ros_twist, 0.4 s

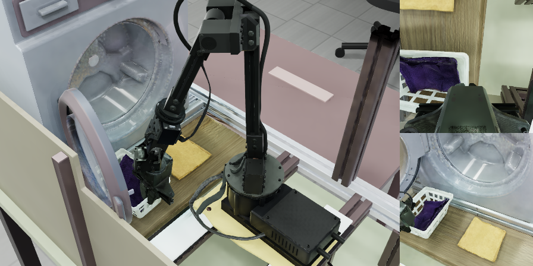R 158 100 78, 16 0 -99, -99 -6 -16, 6. Camera -330 465 805, 51 -52 -68, -71 -70 0

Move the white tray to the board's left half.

twist: {linear: {x: -0.001, y: 0.014, z: -0.030}, angular: {x: 0.00, y: 0.00, z: 0.00}}
gripper: {position: 0.000}
